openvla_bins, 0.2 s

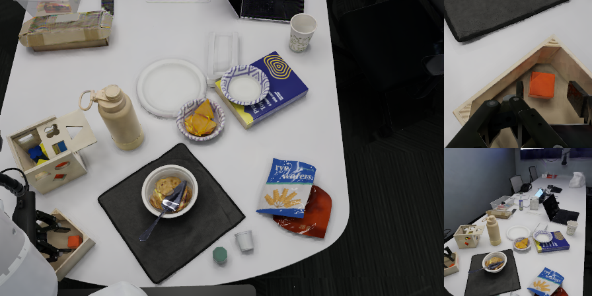R -412 245 1037, 56 25 79, 22 87 -43, 52. Camera 1087, 0 -45 -90

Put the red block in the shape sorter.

130 129 132 128 128 128 152
